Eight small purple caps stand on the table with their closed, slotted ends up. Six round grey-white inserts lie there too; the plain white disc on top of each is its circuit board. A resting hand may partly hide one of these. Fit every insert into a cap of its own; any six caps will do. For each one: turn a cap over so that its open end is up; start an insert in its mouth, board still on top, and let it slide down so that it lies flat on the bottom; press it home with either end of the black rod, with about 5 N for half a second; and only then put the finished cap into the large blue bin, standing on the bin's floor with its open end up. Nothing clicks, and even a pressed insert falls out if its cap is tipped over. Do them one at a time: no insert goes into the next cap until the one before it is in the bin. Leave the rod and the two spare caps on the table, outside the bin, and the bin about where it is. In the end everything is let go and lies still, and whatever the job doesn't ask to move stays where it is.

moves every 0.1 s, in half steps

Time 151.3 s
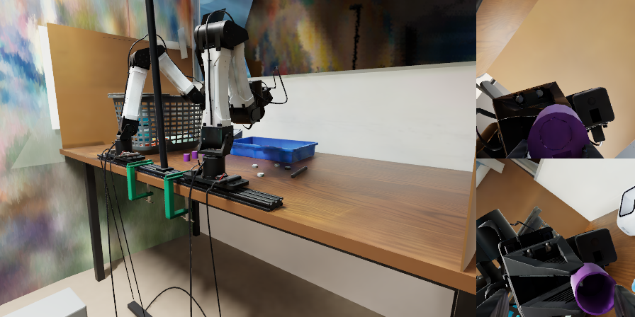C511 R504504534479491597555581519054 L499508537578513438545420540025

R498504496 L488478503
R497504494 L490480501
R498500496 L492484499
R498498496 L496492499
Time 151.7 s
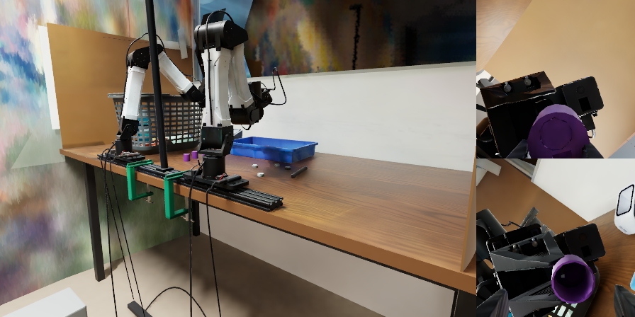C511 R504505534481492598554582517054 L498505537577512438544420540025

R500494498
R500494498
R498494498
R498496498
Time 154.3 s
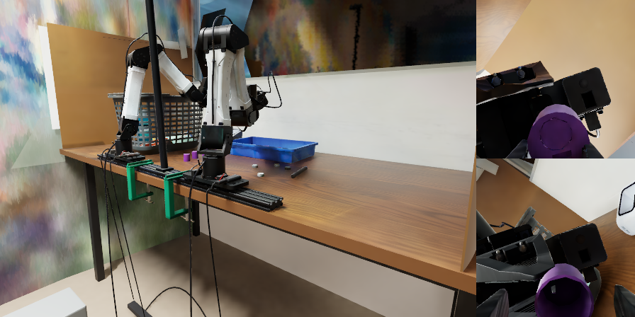C511 R501507541481492598554582518054 L498505537577512438544419540025

R500498504
R500500504
R500500502500500500495
R500500502500500500495
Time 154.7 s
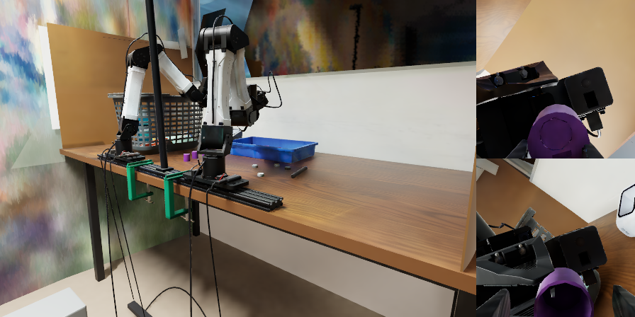C511 R501507541481491598554582518051 L498505537577512438544419540025

R500500500500500500490
R500500500500500500490
R500500500500500500490
R500500500500500500490
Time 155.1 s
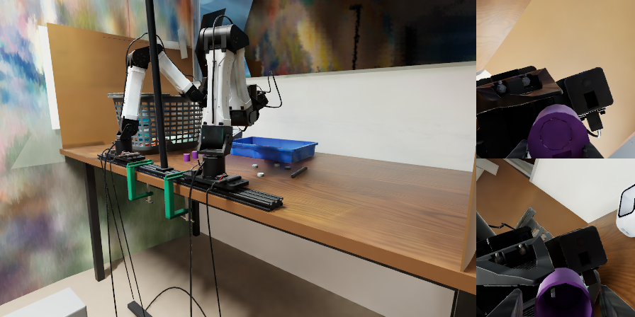C511 R501507541481491598555582518037 L498505537577512438544419540025

R500500500500500500490
R500500500500500500490
R500500500500500500490
R498498500500498500490
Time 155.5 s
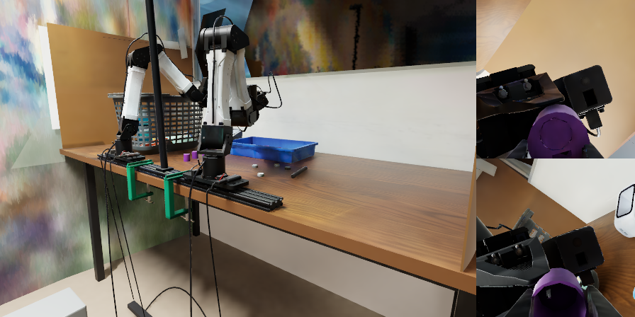C511 R501507542482492598554582517026 L498505537577512438544419540025

R496498499500498500491
R496496499500498500495
R498498498500498500495
R498496498500500500495
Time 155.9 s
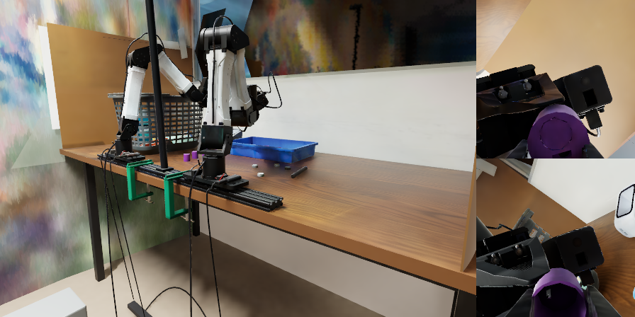C511 R501507542482492598554582517025 L498505537577512438544419540025

R498498500500500500505
L500500500500500500520
L500500502500500500520
L498500502500500500511
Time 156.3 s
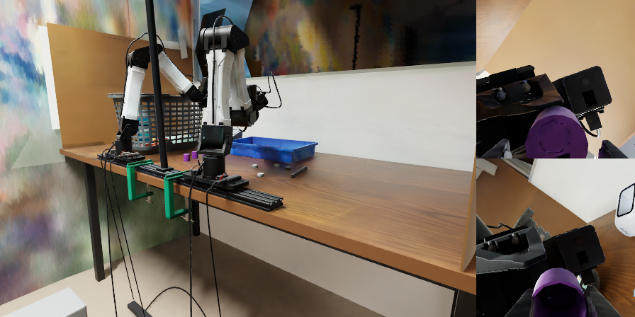C511 R501507542481492598554582517025 L498505537578512438544419540044

hold
R510496483494500497500 L490504513504502501500
R518498468487502494500 L481506525510504501500
R521502445480502484500 L469504528528510495500
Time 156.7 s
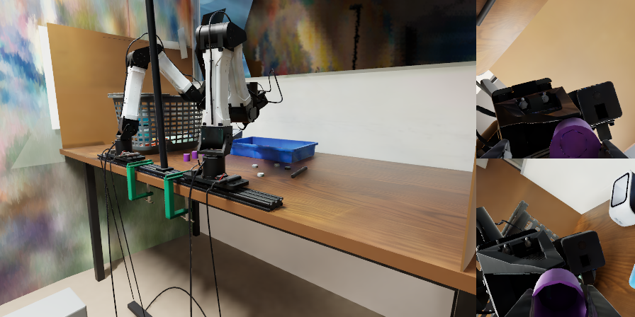C511 R502508539481499598554583511026 L494510540577518438552426543044

R525518428475504479500 L467492524545518486500
R513542424471504475500 L467484512561526474500
R499562428467502474500 L472482505572532463500
R492574435464502472500 L474494501576532462500
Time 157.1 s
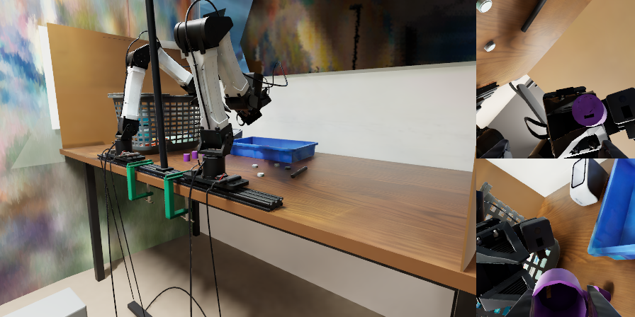C511 R503513528484520597561579494026 L485514540569532435560424525044

R493576440464502470500 L476506499575530468500
R493582446462504468500 L475510497573528475500
R496588450460506469500 L475508495572526479500
R499592456458508467500 L472510489568526483500
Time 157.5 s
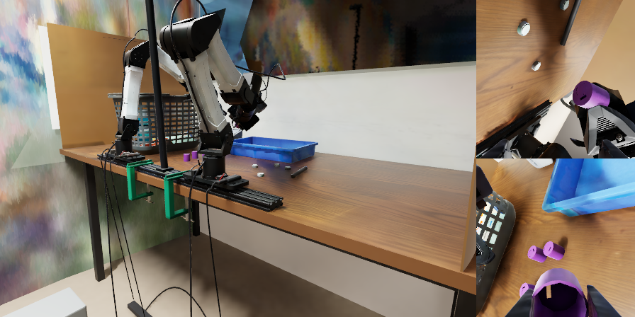C511 R501524519488543590570568477026 L479518540564548439555417492044

R495596458456508467500 L468520482563526490500
R499598458454510468500 L462534472558526499500
R503600459452512470500 L462540468557526501500
R509598463452514470500 L462540470555524503500
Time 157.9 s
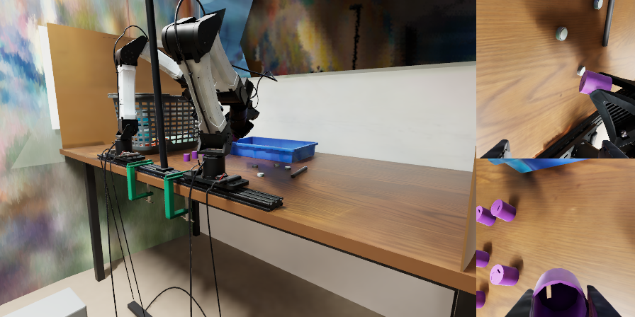C511 R497536514496563577579550464026 L472523537558563449551423462044

R512598464450514470500 L460538473555524503500
R516590468450514470500 L465536478557524503500
R519574475452514470500 L469534482557524503500
R525550487456514471500 L474530487557522503500
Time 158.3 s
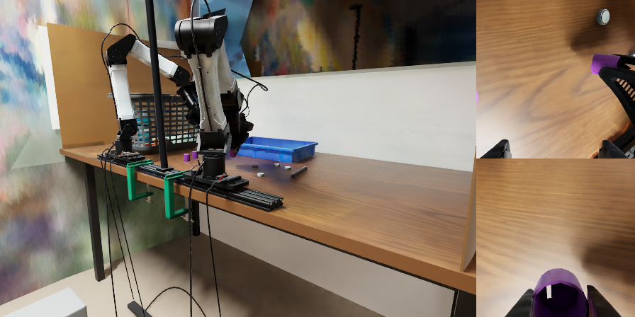C511 R496548509504580560583531453026 L466528533552575460547435440044

R526538495460514471500 L476526489555522503500
R526532497462516472500 L481522494555520505500
R524530495465516474500 L486520498555520505500
R522526495473516479500 L488516501555518505500
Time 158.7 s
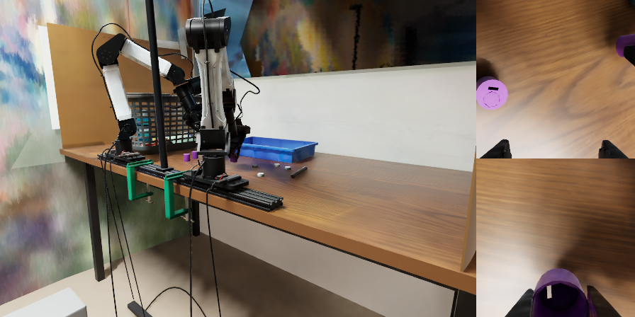C511 R497553507516590540584509447026 L463531531546585476541455420044

R520522498482514484500 L490514503555518503500
R518524496489512489500 L490512503555518503500
R515524494493510493500 L490512503553518505500
R511526495495508495500 L491512505553516505500
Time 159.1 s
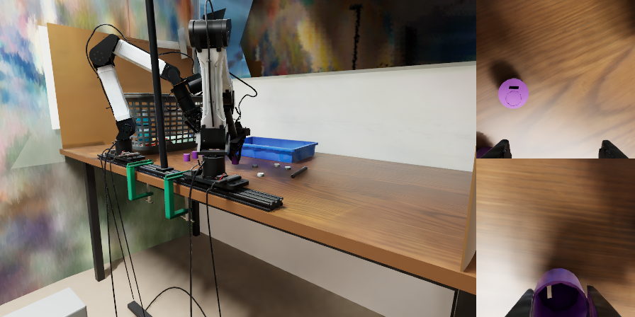C511 R498556508522591534583500445026 L460533530542591495531481407044

R510526497498508496500 L491510507553516503500
R509526491496506497500 L495506509538510501500
R508524487494506499500 L499500510524504501500
R506522483494506499500 L503498508514502498500
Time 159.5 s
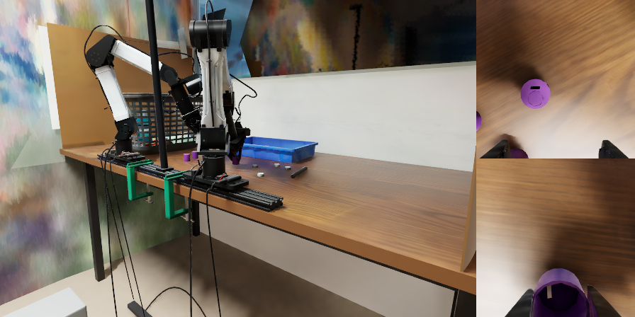C511 R499556509523591535583500444026 L459534532541591509526498403044

R506522483494506499500 L504498501508502499500
R506522483494506499500 L504498498506502499500
R506522483494506499500 L505498495
R506522483494506499500 L503498496
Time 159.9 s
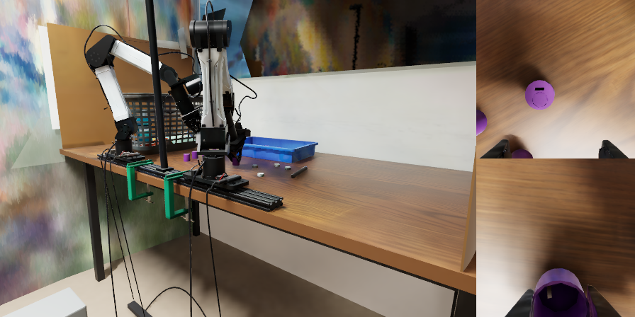C511 R499557509523591534583500444026 L459534532541591511525500403044

R504516485494504499500 L504498498
R503508494
R504502498
hold
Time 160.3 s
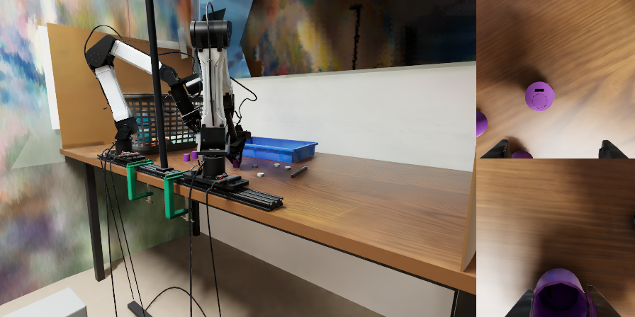C511 R499559507525592532582498443026 L459534532541590512525501403044

hold
hold
R500500498500500500529
R500500498500500500529
R502500498500502500516
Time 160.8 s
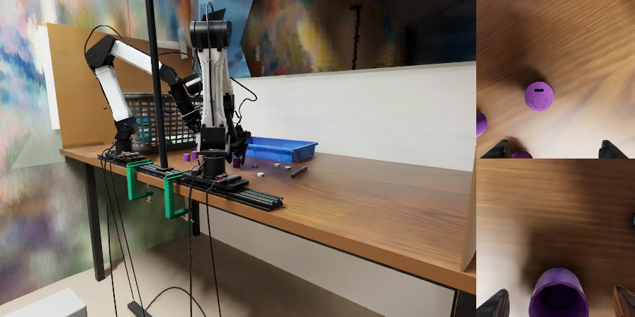C511 R499559507525592532582498443053 L459534532541590512525501403044

hold
R501470512506500499500
R501444526510500499500
R502432534516500498500
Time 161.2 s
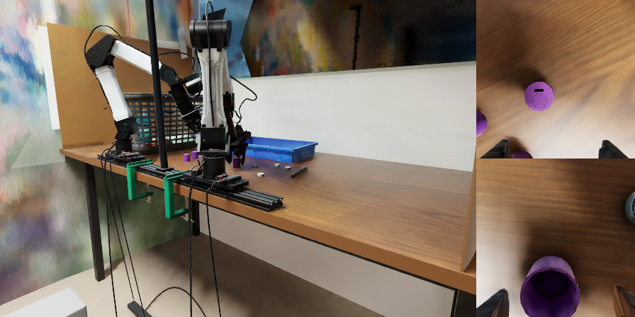C511 R499557506525592530582497442053 L459534532541590512525501403044

R512408545520500498500 L513502488
R516398534514500498500 L525504477498502500500
R514414531512498499500 L522504481
R535432520514498498500 L537502475
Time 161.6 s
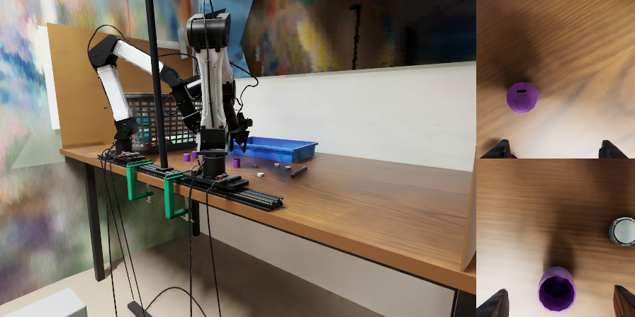C511 R501547508526591533581498441053 L461536528540591510523501403044

R550450498508496499500 L554496463501502496500
R563458484504494501500 L566498451502504498500
R563464484506488501500 L564502452500504500500
R563472484506486501500 L566502451500504500500
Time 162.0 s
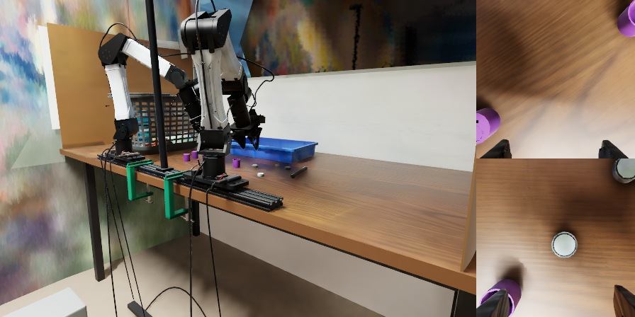C511 R513544503528591531578497437053 L470537520540591508518501402044

R560478482506482501500 L566502451500506500500
R560484478504482501495 L566502449500508500500
R560488476504480500495 L566502449502508500500
R560488478504480500493 L566504449502510500500
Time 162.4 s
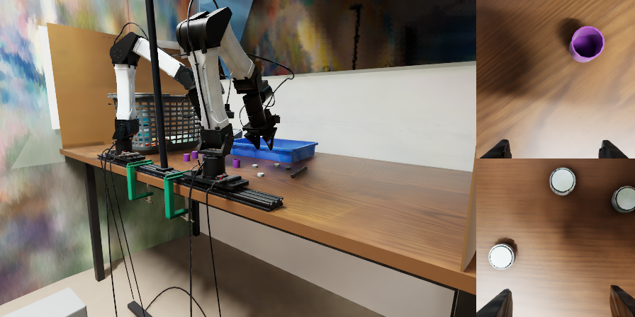C511 R524543497527592530578497437050 L478538511540592506513501401044

R560490478506480499500 L566506449500512500500
R563488484506480499495 L566506449500514500500
R565484490508480497500 L566506445500516502500
R570478495512478497495 L565508441500520502500
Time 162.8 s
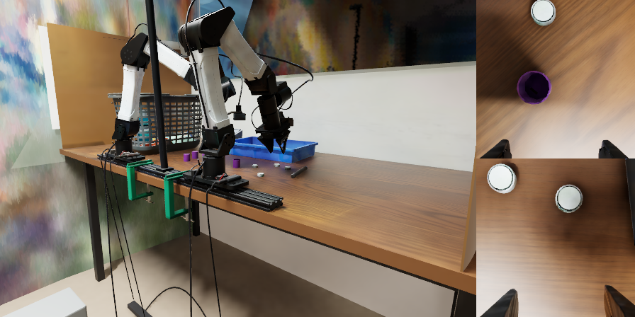C511 R535545489526593528579497438043 L489539503541591503506501400044

R576470499513480494500 L561510442500522504500
R578470498513480494500 L557514442501522506500
R578470498513480494500 L557516440499522508500
R572472499513480494500 L557516440499524506500
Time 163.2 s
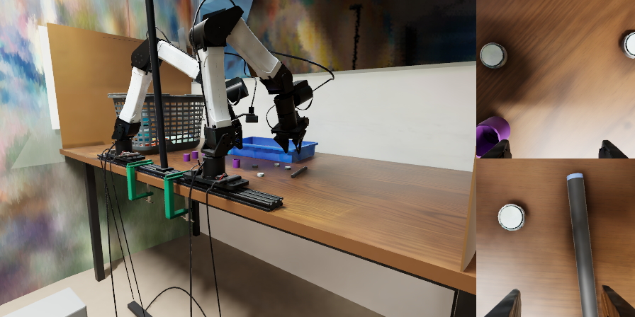C511 R549544484525592531580498440040 L501541493540592500496502400044

R567472502513480492500 L557516438499524506500
R555472505513482492500 L549518443499524506500
R549474506511482495500 L546522448499524506500
R543474507511484495500 L537524457499524506500
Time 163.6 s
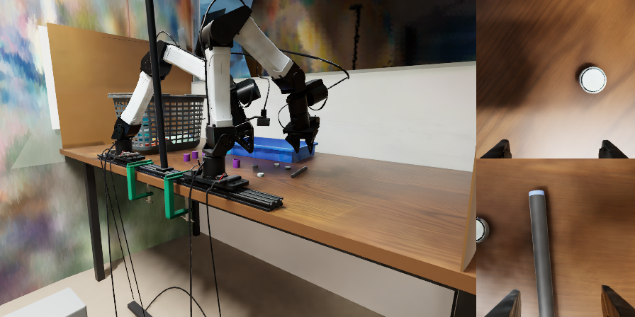C511 R557543481525591533582498443040 L510543484538592496486501401044

R539476507511486495500 L532526464499522506500
R531478508511486495500 L524526469499522508500
R530478510512488497500 L521526471499522508500
R528476511512488497500 L515526476499520506500
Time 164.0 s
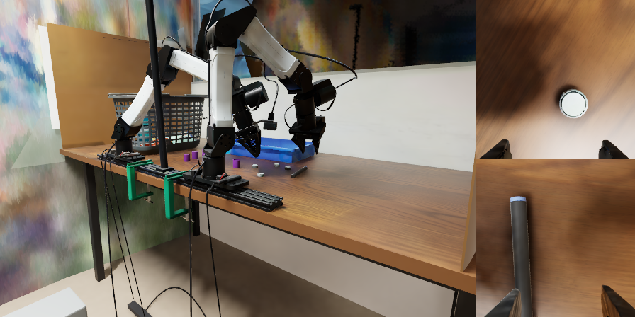C511 R561543480525590535584498445040 L514545481536593493478501402044

R526476511511490495500 L511526478499520506500
R524476511509490495500 L508526483501518506500
R524478511510490497500 L506526485501516506500
R526478511510492497500 L502528488499514506500
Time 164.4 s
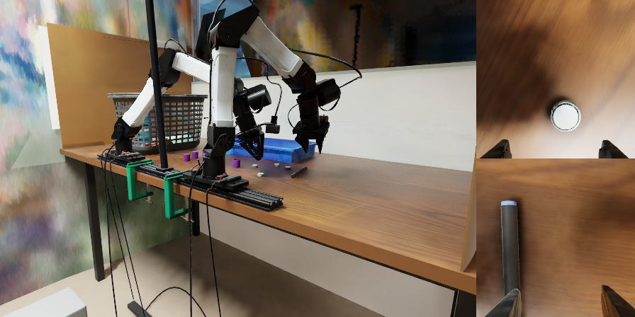C511 R563543479525590536585498447040 L516547479535593491471501404044

R525478509510492497500 L500528488499512506500
R520478512510492497500 L501528490499510504500
R516478514510492497500 L503528492499508504500
R510478517508492497500 L503526494499508504500
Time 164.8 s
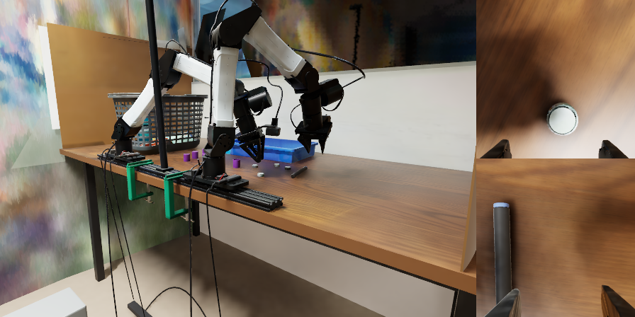C511 R565543478525590537585498447040 L516549478534594490469501405044

R510480515508494497500 L499526494499506504500
R510480515508494497500 L501522494499506504500
R510484513508494497500 L499518494499504504500
R505490507506496499500 L497520494499504504500
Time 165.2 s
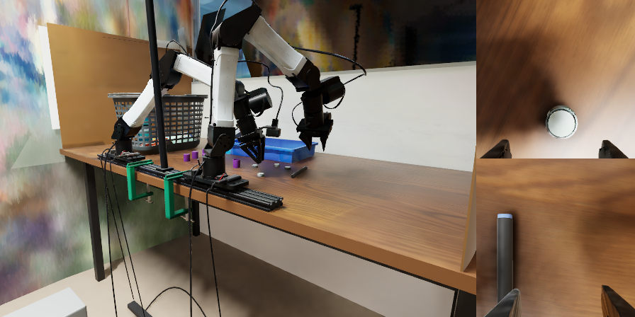C511 R566541480525588540586499449040 L516550478534593490468501405044

R500496504 L498520496499504504500
L498516496499504504500
L500510498
hold
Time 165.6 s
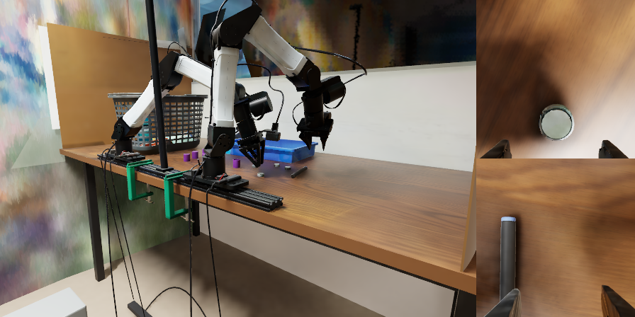C511 R566540480524588542587500450040 L516552478532594489467500406044

L504498500
L504494501
L504496501
L502496502
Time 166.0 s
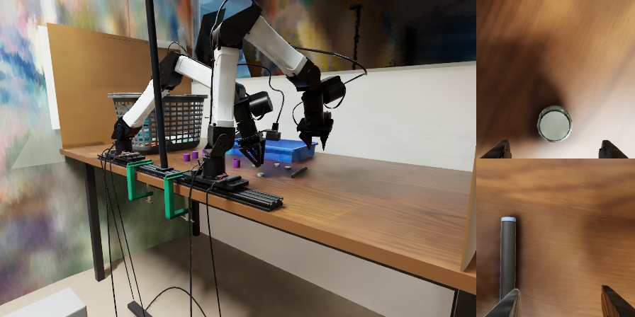C511 R566540480524588542587500450040 L516552477532594488466500406044

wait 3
L502508502
L504516501
L504524500
L502528500502500502500
L500526502
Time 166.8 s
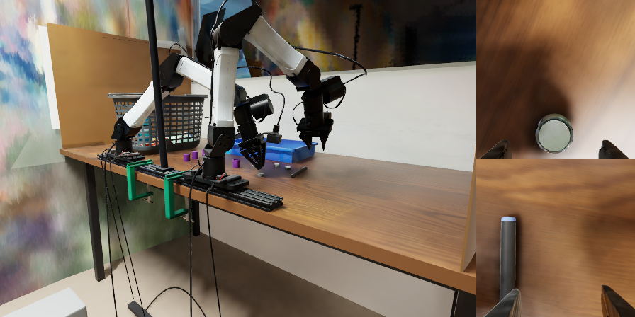C511 R566540480524588542587500450040 L517555477532594488466500406044

L500524502502500504500
L502518502
L502514502
L500514502
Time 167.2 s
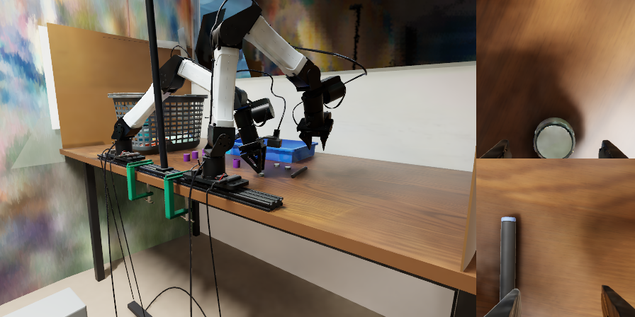C511 R566540480524588542587500450040 L517557477531595489466500406044

L500514502502500502500
L500516502
L498518502
L498514502
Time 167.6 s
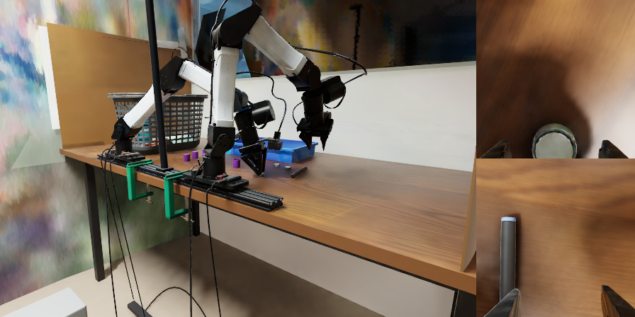C511 R566540480524588542587500450040 L517559477530595489466500406044

L498510502
L498508502
L498508502
L498508502
L498508502
L498510502500500500495
L496508502500500502495
